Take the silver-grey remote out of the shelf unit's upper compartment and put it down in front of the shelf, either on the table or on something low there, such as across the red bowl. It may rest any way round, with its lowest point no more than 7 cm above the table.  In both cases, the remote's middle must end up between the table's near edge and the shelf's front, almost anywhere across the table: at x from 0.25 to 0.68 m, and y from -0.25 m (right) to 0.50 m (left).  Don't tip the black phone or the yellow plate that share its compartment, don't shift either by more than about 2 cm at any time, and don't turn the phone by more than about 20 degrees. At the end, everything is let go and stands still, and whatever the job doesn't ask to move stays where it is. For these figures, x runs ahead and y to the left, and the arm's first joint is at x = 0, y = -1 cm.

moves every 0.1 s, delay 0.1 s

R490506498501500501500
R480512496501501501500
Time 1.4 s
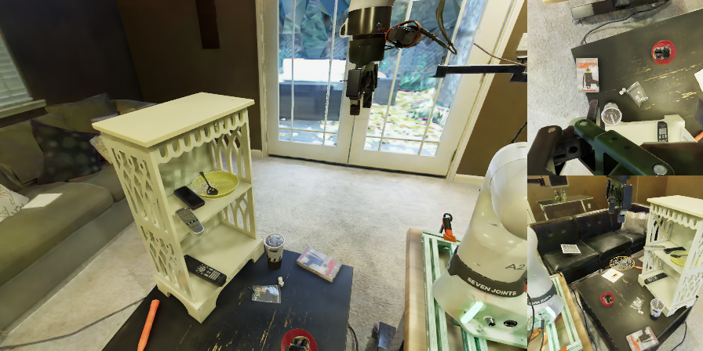C531 R558557410504600491441495419085e645496337

R467519493503502503500
R457524490503503504500
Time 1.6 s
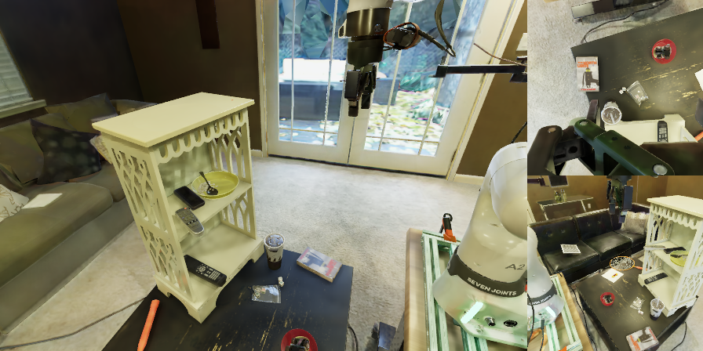C531 R557559409504600492441496419085e644496337

R453526488504503504500
R465519491503503503500
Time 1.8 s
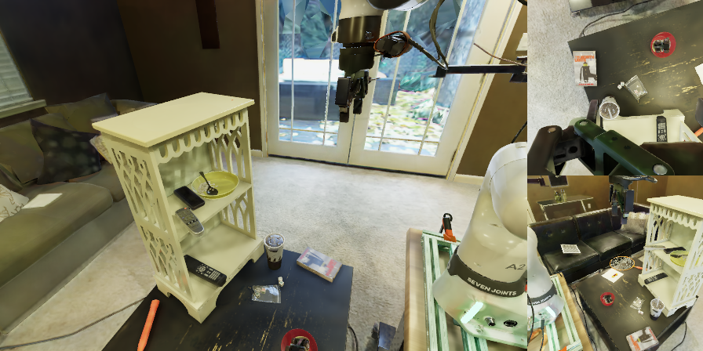C531 R551562408502600494441496420085e643496338

R465519491503503504500
R463519491503504505500
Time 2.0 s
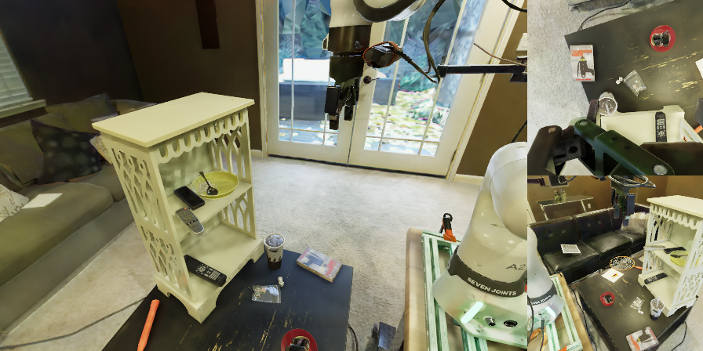C531 R545565407502600496440498420085e641495339

R458522490504504506500
R467518491503503505500
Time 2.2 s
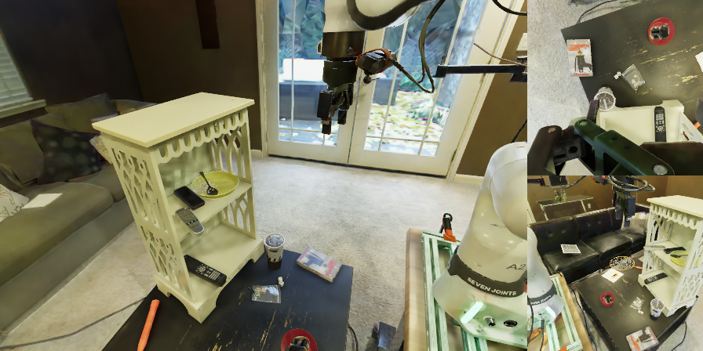C531 R539569406499600498439498421085e639494339

R466519490504504505500
R463520491504504506500
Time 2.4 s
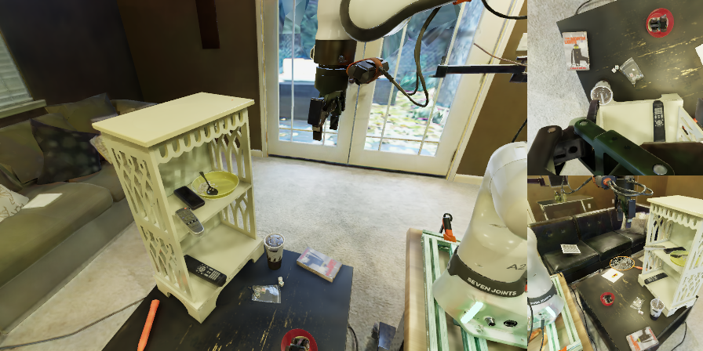C531 R534571405497600500439499421085e637494340

R458522489505505507500
R467518490503504505500
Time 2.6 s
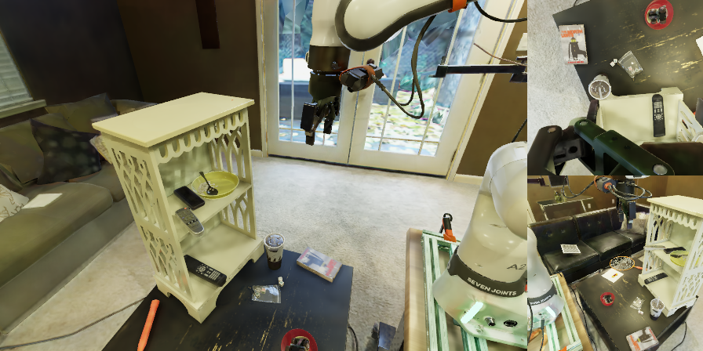C531 R529574404494600503437499422085e636493341

R466519490504504505500
R463520491504504506500
